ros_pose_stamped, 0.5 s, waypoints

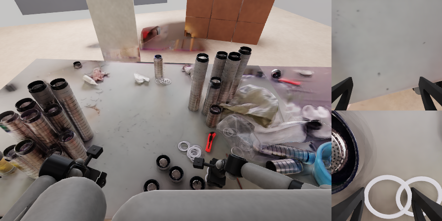R 361 -144 13, 6 16 -99, 94 -33 0, 56. L 311 340 131, 23 -7 -97, -31 -95 -1, 84. Base. Camera 64 62 771, 69 0 -72, 0 -100 0
right_pose: {position: {x: 0.3613, y: -0.1443, z: 0.0126}, orientation: {x: -0.812, y: -0.578, z: -0.070, w: 0.049}}
right_gripper: {position: 0.0564}
left_pose: {position: {x: 0.3109, y: 0.3398, z: 0.1307}, orientation: {x: 0.980, y: -0.155, z: 0.122, w: 0.016}}
left_gripper: {position: 0.0844}
base: {forward: 0.0000, left: 0.0000, turn_left: 0.000}

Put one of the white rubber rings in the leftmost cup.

right_pose: {position: {x: 0.3646, y: -0.1338, z: 0.0754}, orientation: {x: -0.810, y: -0.578, z: -0.085, w: 0.048}}
right_gripper: {position: 0.0511}
left_pose: {position: {x: 0.3108, y: 0.3396, z: 0.1307}, orientation: {x: 0.980, y: -0.155, z: 0.122, w: 0.016}}
left_gripper: {position: 0.0838}
